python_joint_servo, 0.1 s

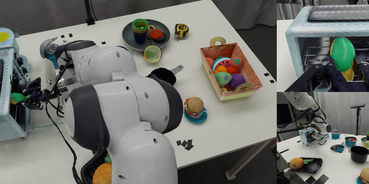R joints -19 42 27 -103 74 120 42, 644 272 150, 9 96 -26, 100 -9 0, 34. Camera 38 -3 926, 55 -16 -82, -28 -96 0
arm.servo_j([-0.326, 0.736, 0.467, -1.797, 1.299, 2.094, 0.725])
arm.gripper.move(0.034)

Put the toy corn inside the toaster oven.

arm.servo_j([-0.290, 0.779, 0.487, -1.755, 1.358, 2.153, 0.717])
arm.gripper.move(0.000)
